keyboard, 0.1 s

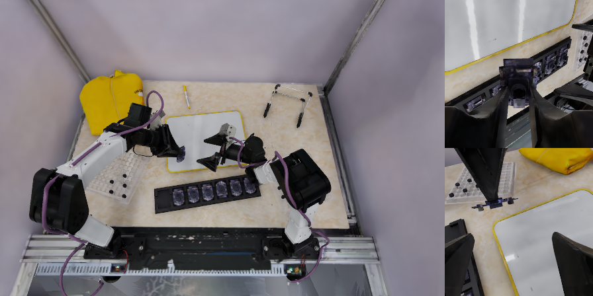R -54 796 406, -97 -2 25, 25 12 96, 87. L -151 800 399, 60 75 27, 77 -64 7, 22. Camera 931, 2 89 46, 100 -2 0

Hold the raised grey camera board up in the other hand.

R> a2 f1 w1 q1 L> x22
